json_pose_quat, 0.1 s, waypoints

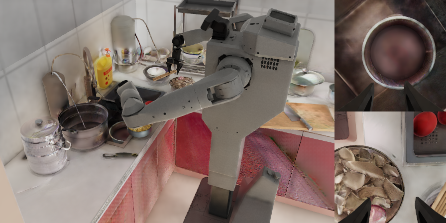R 496 -433 357, 5 27 -96, 100 -3 4, 55. L 661 -11 263, 27 -18 -95, -60 -80 -2, 37. Camera -241 1476 1434, 31 -76 -56, -93 -38 0
{"right": {"position": [0.496, -0.433, 0.357], "rotation": [0.080, -0.710, -0.691, -0.111], "gripper": 0.055}, "left": {"position": [0.661, -0.011, 0.263], "rotation": [0.042, 0.935, -0.315, 0.160], "gripper": 0.037}}

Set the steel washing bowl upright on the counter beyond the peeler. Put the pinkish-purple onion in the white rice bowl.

{"right": {"position": [0.480, -0.467, 0.356], "rotation": [0.055, -0.661, -0.745, -0.067]}, "left": {"position": [0.691, 0.007, 0.198], "rotation": [-0.028, 0.946, -0.300, 0.118], "gripper": 0.039}}
